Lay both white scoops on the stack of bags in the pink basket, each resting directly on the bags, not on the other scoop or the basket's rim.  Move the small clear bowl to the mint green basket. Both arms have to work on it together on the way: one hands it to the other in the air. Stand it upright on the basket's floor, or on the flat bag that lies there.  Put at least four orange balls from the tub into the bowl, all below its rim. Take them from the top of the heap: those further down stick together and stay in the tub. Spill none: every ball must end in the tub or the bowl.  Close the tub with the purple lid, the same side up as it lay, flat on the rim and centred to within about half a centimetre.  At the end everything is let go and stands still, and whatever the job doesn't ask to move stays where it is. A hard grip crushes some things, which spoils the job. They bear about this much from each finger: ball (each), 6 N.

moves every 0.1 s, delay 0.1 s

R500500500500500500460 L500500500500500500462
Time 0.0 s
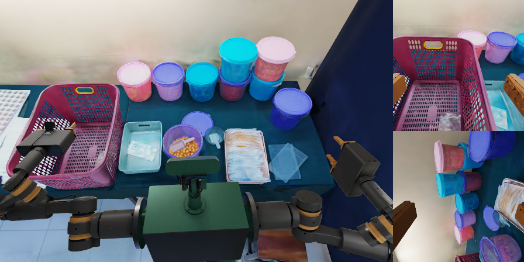C557 R617668341496538592502592462072e671688245 L370669369499538593600499501072e309683284

R500501500500500499460 L502501500500500500462
R500501500500500499469 L502501500500500500472
R501501500499500500481 L501501500500501500483
R501501499499500500492 L500501501500501500494
L500500501
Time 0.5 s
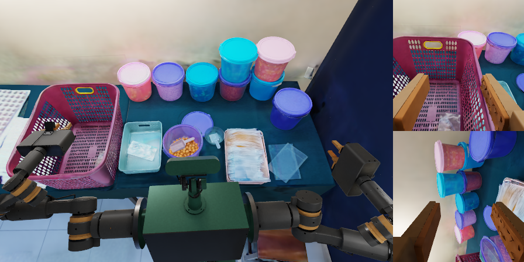C557 R616668341496538592501592462035e671688245 L370669369499538593600499501037e309684284

hold
hold
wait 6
R498500501e498498498
R494501501500500497500e492492491
R490503502498500494500e484484483
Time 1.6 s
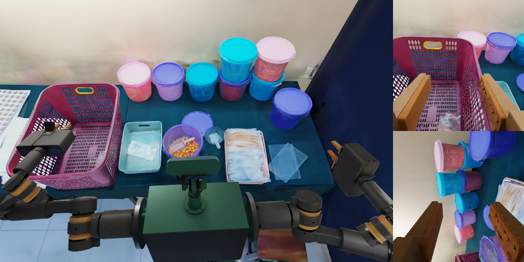C557 R616668341496538592503592462033e670687243 L370669369499537593600499501035e309684284

R486504504497500493500e476476477
R484505505497501492500e467471472
R483509507496501490500e458468469
R484511509496502490500e450467469
R486512510496503491500e441466470
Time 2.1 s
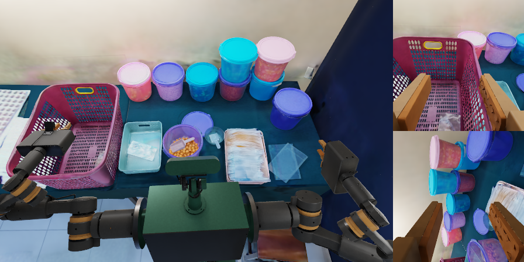C557 R608670343501542591515590458033e657675231 L370669369499537593600499501035e309684284

R490512511497503491500e436469474
R494510512498505491500e431472478
R497509513499506491500e428475484
R501508513500506492500e428480489
R505506511501505493500e433487494
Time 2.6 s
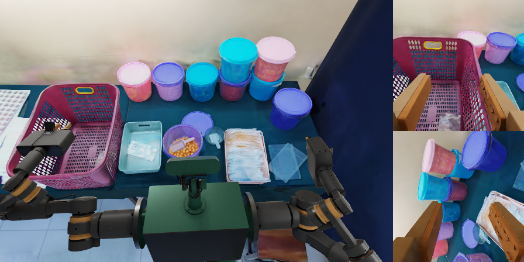C557 R601676350515544589528584454033e620658217 L370669369499537593600499501035e309684284

R507503510502506493500e437491498
R508501509502506494500e445493502
R508500507502505495500e454496504
R507499504502503496500e467500503
R504499502e482500502
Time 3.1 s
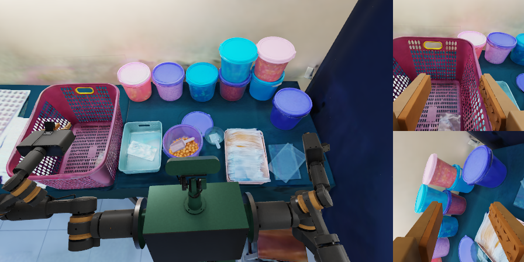C557 R603677355526538589533583454033e592654215 L370669369499537593600499501035e309684284

Re493500501
hold
hold
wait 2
R500500501500501500500e496499501
R499497503499501499500e494494505
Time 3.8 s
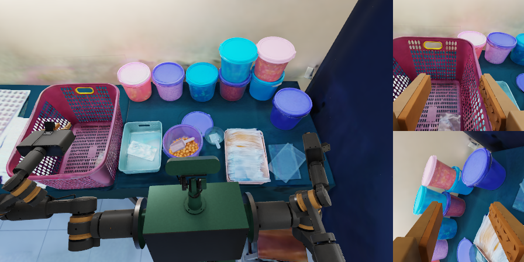C557 R605678356528538588534582454033e587653216 L370669369499537593600499501035e309684284

R497493506498501497500e494487510
R494490511496502496500e492479516
R491489516495502495500e489473523
R486488521494502494500e487469528
R481489525494501493500e486467534
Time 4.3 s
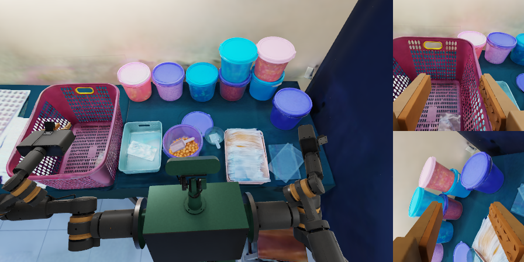C557 R601673361533541585537577448033e582644224 L370669369499537593600499501035e309684284

R475490531493500492500e485465540
R469493535492500493500e483465547
R462498540492499493500e482466554
R455505544491498493500e481469559
R447514546491497495500e480473565
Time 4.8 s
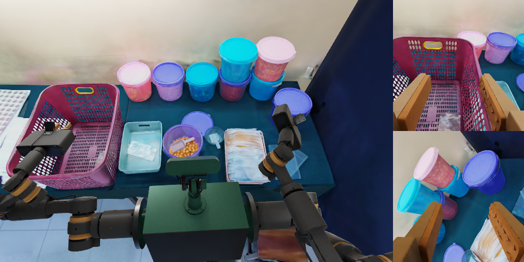C557 R585669379539547579547564439033e573626248 L370669369499537593600499501035e309684284

R439522546491495496500e481479568
R434531544490494497500e481485571
R430539539490494499500e480492573
R426546533489494501500e480499573
R425552527489495503500e480506572
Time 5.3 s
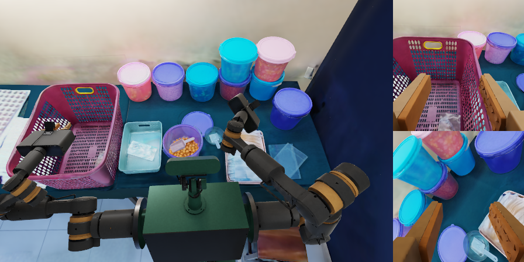C557 R550683400535558574556550434033e562618284 L370669369499537593600499501035e309684284

R427556520489496506500e481513570
R428555512489496507500e483518564
R432556504488497508500e484523561
R435556498488499509500e484527557
R441552493488500509500e485530551
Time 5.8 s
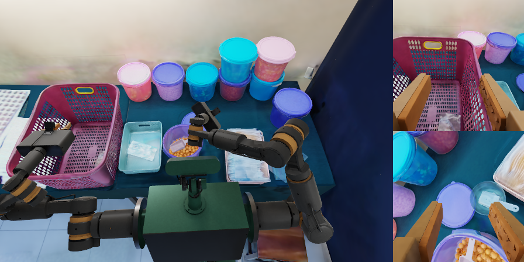C557 R513711406524575562555542428033e551626318 L370669369499537593600499501035e309684284

R446548489488501509500e486532544
R454543487488503509500e487531538
R460539485489503508500e488531532
R466533485490504507500e490528526
R472527486491504506500e491525521
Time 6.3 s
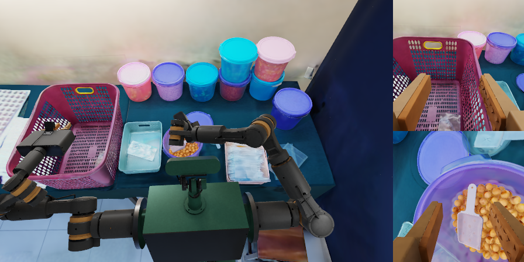C557 R488733400514589544546533418033e544641339 L370669369499537593600499501035e309684284

R479521489493503504500e494520516
R485516491495502503500e495515511
R491509494497501502500e498508506
R496504497e499503502
R498501499
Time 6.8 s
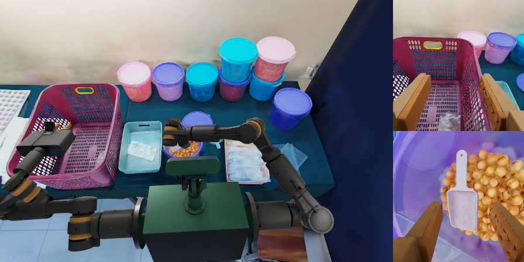C557 R481741395511593534541527413033e541650346 L370669369499537593600499501035e309684284

R499501499
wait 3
R501515507e499508505
R506548521502501500500e495525516
R510573527e493537522
R509561518501499500500e494531516
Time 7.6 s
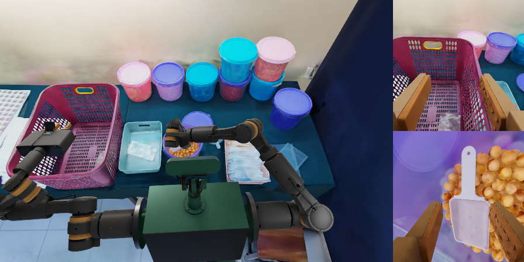C557 R481754401510593536540529413033e540655349 L370669369499537593600499501035e309684284

R504526505e498513506
R502505500
hold
hold
hold
R499500500500500500467
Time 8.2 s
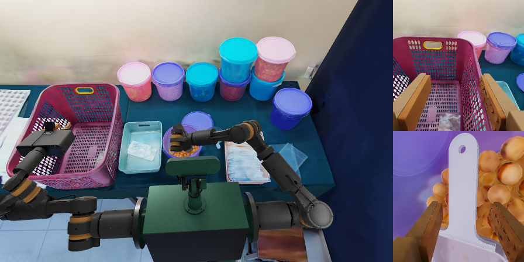C557 R483766404510593536541529414033e538663353 L370669369499537593600499501035e309684284

R500500500500500500467
R500500500500500500477
R500500500500500500483
R500500500500500500483
R500500500500500500484
R499490499
R500479498
